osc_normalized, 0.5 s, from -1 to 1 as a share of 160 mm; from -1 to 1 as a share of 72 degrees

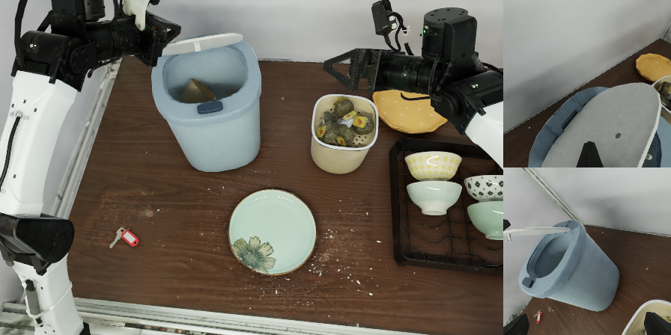R 494 -103 310, 50 78 -37, 53 -62 -58, 94. L 534 204 363, 66 -57 -48, -66 -75 -2, 0. Camera -2 7 862, 46 8 -89, 4 -100 -7

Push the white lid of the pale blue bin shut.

[0.001, 0.003, -0.004, -0.002, -0.004, -0.002, -1.00, -0.187, -0.164, -0.320, 0.099, 0.121, 0.078, 1.00]
